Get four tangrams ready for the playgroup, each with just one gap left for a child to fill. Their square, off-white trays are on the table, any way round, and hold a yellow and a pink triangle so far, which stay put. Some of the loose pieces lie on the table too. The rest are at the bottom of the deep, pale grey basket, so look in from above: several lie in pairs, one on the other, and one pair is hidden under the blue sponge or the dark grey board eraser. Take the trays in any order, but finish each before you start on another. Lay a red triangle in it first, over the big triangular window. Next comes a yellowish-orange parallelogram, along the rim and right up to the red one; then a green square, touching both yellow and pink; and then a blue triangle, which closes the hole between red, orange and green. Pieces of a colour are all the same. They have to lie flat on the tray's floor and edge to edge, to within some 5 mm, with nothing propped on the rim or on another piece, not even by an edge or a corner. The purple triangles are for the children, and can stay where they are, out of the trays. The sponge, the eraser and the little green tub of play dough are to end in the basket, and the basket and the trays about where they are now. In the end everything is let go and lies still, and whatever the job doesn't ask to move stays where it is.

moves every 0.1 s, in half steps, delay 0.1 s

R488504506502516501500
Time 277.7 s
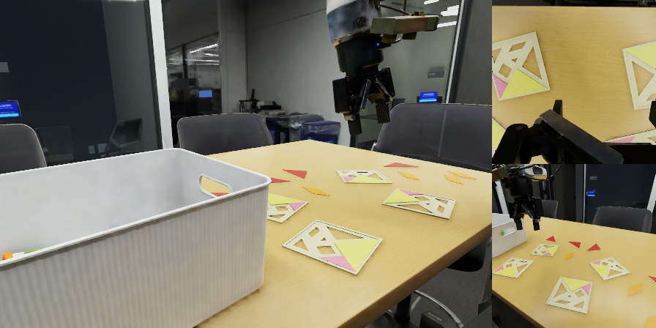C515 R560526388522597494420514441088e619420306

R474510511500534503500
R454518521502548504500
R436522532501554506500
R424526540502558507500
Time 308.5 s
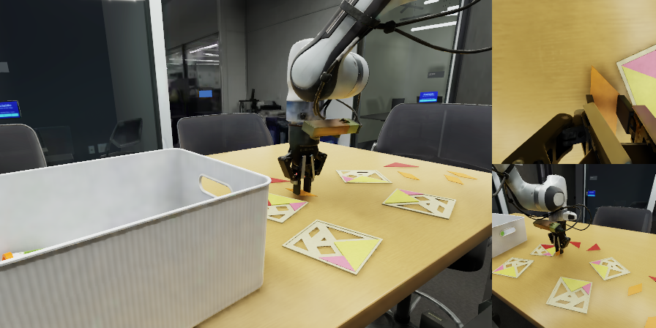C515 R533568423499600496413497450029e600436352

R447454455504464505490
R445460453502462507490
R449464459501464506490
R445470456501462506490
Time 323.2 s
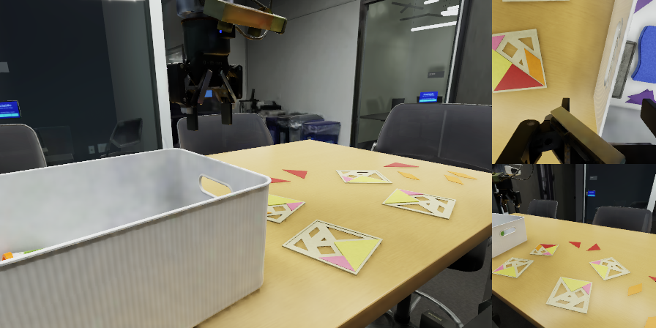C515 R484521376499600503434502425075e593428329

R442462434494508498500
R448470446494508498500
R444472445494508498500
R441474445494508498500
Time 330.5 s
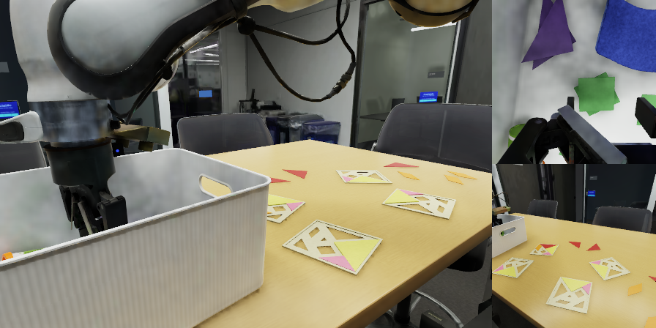C515 R447563345503600501579498439065e560462344

R490524500498492506500
R493526500498492506500
R493526500496492505500
R493528500496494505500
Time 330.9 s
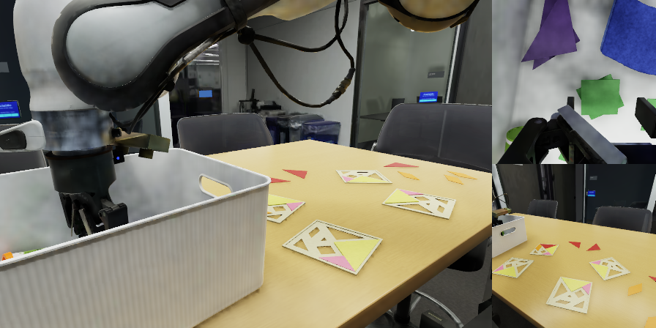C515 R446565345502600501581499441065e560464345

R493524502498494506500
R493518502498494506500
R493512502498494506500
R493508502499494504500
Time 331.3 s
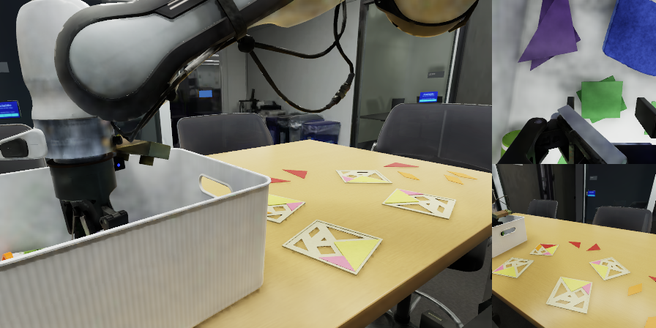C515 R446568345502600500581498441065e559465346

R493508502499494504500
R493506502499494504500
R496508502499496504500
R500506503
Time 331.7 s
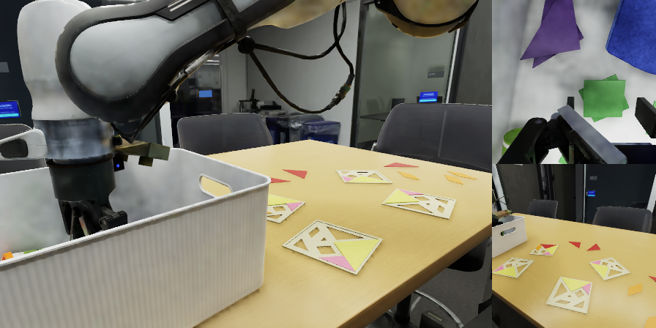C515 R445568345501600500582499442065e559465346

R503506502
R503502502
hold
hold
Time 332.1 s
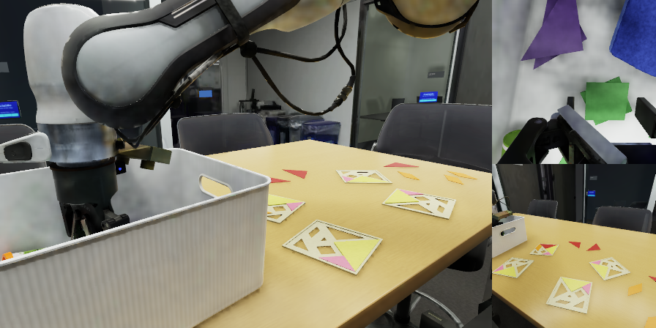C515 R445569345500600500582500443065e560465346

R501496498
R501496498
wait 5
R503498500
R506500499
R506500499
R504502501
R503500502
R503500502
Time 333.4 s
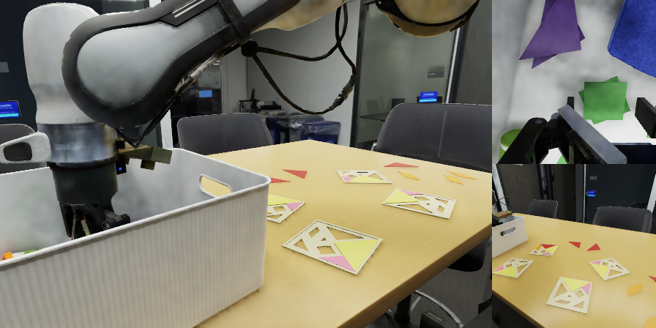C515 R446569345500600500582500443065e560465346

R502500504
R502500504
R502502504
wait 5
R501498498500500500460
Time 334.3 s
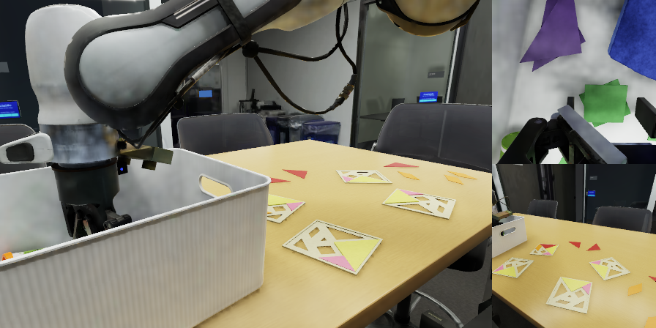C515 R446569345500600500582500443065e560465346

R501498498498500499460
R500500497498500499460
R500500497498500499460
R500500497498500499460
